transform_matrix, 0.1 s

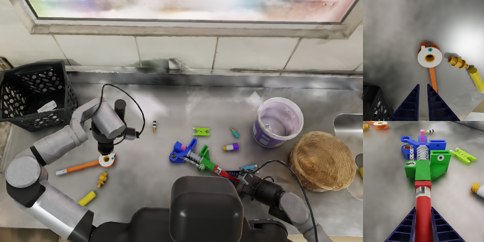R 273 -161 28, 45 78 -43, 86 -50 -1, 24. L 345 326 134, -2 19 -98, -99 -16 -1, 15. Camera 7 32 1181, 40 0 -92, 3 -100 1
right matrix: 0.221 0.864 0.453 0.273 0.370 -0.504 0.780 -0.161 0.902 -0.005 -0.431 0.028; gripper: 0.024
left matrix: 0.163 -0.986 -0.021 0.345 -0.969 -0.164 0.185 0.326 -0.186 -0.010 -0.982 0.134; gripper: 0.015

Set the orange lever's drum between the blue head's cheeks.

right matrix: 0.222 0.863 0.453 0.272 0.371 -0.505 0.779 -0.161 0.901 -0.005 -0.433 0.028; gripper: 0.000
left matrix: 0.252 -0.967 -0.047 0.323 -0.946 -0.256 0.199 0.368 -0.204 -0.005 -0.979 0.094; gripper: 0.014
